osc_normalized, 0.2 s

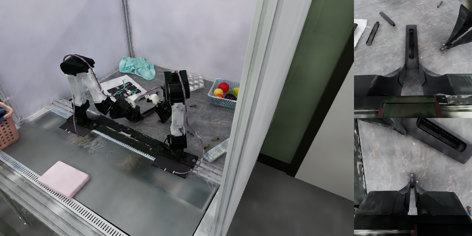R 202 -112 18, -3 54 -84, 100 7 1, 9. L 178 31 19, 87 -33 -37, -36 -93 0, 44. Camera -712 -644 902, 70 33 -64, 43 -90 0

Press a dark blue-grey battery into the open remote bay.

[0.042, 0.024, 0.153, 0.080, -0.118, -0.019, 1.00, 0.000, 0.000, 0.000, 0.000, 0.000, 0.000, 1.00]
